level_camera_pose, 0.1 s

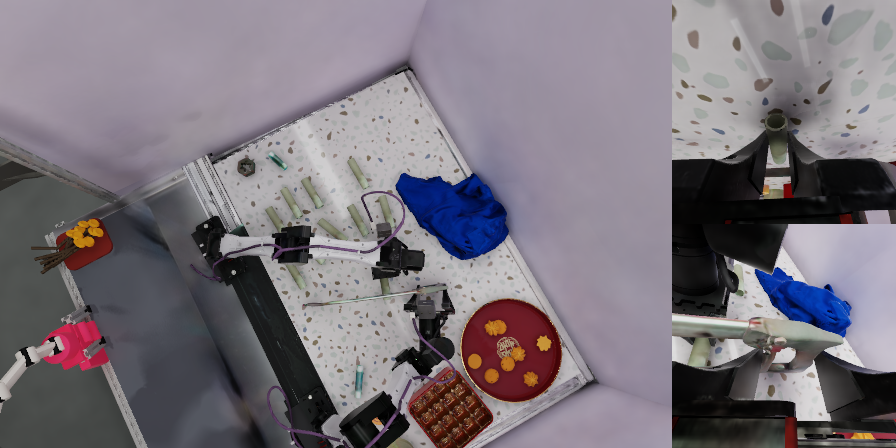R 273 1319 26, 4 15 99, 93 -38 2, 71. L 147 1414 73, 1 100 1, 99 -1 15, 25. Camera 1434, 0 99 16, 100 0 0
R568830257504515599593462502071 L537854268501600501599499515025

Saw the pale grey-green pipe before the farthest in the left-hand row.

R568834256504517599593463503030 L537855267501600501599499514000
